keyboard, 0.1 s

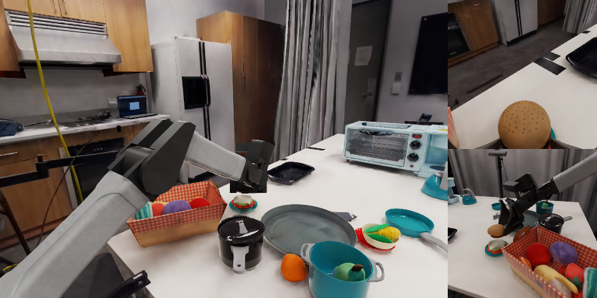R 55 339 722, -10 36 93, 99 7 8, 60. Camera 423, -1 26 96, 100 4 0

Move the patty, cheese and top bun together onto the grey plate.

> d7 r6 s10 e3 x8
